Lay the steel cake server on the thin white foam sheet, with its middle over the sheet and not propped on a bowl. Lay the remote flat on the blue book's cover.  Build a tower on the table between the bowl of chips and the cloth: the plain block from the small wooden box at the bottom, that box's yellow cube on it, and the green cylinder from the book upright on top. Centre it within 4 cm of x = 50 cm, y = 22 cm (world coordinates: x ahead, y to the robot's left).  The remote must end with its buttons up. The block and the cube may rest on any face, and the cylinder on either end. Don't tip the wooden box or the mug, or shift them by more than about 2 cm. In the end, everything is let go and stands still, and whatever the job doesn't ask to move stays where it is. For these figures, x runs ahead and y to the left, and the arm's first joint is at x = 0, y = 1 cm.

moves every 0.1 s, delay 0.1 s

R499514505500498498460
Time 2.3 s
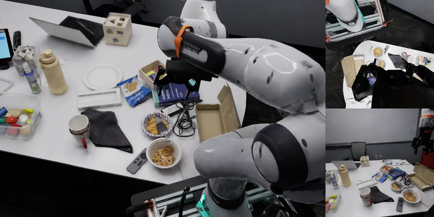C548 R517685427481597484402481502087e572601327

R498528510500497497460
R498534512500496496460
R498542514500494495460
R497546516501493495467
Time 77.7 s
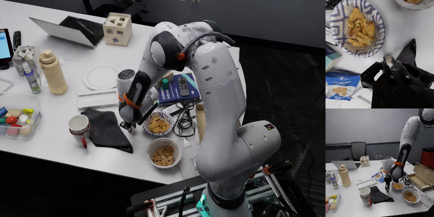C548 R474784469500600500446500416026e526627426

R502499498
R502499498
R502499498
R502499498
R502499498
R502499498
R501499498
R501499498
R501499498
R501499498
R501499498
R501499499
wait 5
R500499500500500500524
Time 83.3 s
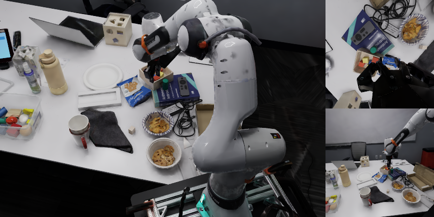C548 R501752524503600501447503415050e546625433

R510516551498498503500
R508516548498498503500
R505516541498498503500
R503515535499498503500
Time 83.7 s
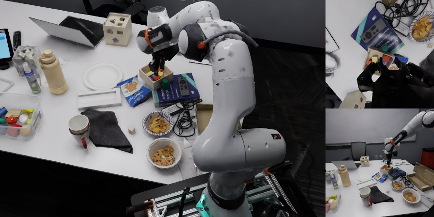C548 R506753536503600501447502415050e547634438

R501515530499498503500
R501514525499498503500
R500513521499498503500
R500513519499498503500
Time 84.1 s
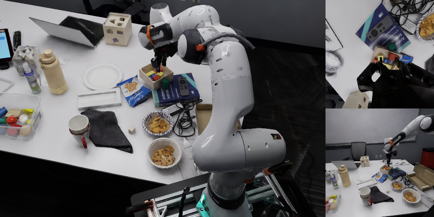C548 R508754543503600501447502415050e547640441

R500512517499498503500
R500512515499498503500
R500512515499498503500
R500513513498498503500
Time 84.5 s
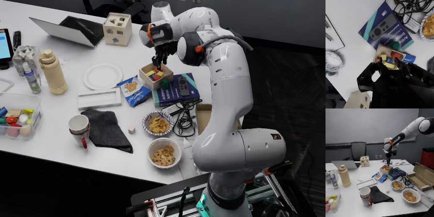C548 R509754547503600501447502415050e547644443

R500513511498498502500
R498513508499498502500
R497512506499498502500
R496512505499498502500
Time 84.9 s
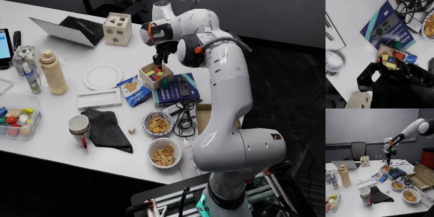C548 R510754549503600500447502415050e547646444

R496511504499498502500
R496511504499498502500
R496510503
R498507503
